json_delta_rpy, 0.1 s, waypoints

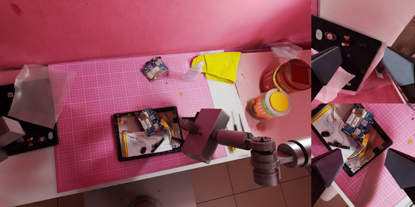R 362 -138 80, 27 33 -91, 76 -65 0, 69. L 409 399 61, 0 0 -100, -39 92 0, 69. Camera 317 78 743, 21 -21 -95, -18 -97 17

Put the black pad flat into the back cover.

{"right": {"position": {"x": 0.0, "y": 0.0, "z": 0.2}, "rotation": {"roll": 0.0, "pitch": -0.1, "yaw": 0.1}, "grip": 0.85}, "left": {"position": {"x": 0.1, "y": -0.1, "z": 15.8}, "rotation": {"roll": 0.3, "pitch": -0.1, "yaw": -0.2}, "grip": 0.85}}
